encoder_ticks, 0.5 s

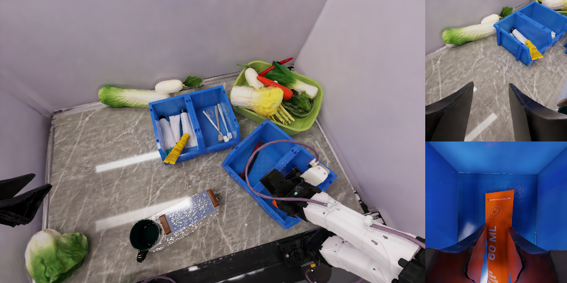R joints 24 75 30 -40 50 81, 211 -325 39, 38 -67 -64, -87 -50 1, 30. L joints 36 76 71 -32 73 35, 334 366 308, 76 -63 -17, -64 -77 0, 50. Camera 140 -4 758, 39 -10 -91, -25 -97 0
2316,2900,2387,1597,2613,2975,30,2458,2913,2851,1689,2875,2445,50

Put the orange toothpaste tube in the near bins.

2316,2900,2387,1592,2614,2975,48,2458,2913,2851,1689,2875,2445,50
